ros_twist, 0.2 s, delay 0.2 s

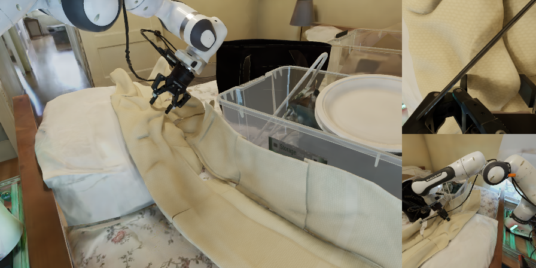R 529 269 149, -69 10 -71, 70 -15 -70, 62. Camera 203 -541 546, 44 73 -51, 84 -54 -4

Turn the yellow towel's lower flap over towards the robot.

twist: {linear: {x: -0.030, y: 0.018, z: 0.108}, angular: {x: 0.00, y: -0.09, z: -0.01}}
gripper: {position: 0.063}
